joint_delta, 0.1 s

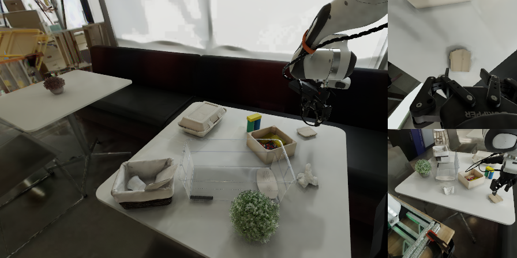R joints -13 37 -32 -118 35 147 59, 401 -419 60, 0 0 -100, 77 -63 0, 76. Camera 272 471 573, 55 -62 -56, -77 -63 -7

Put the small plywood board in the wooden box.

R498503501501501500499501
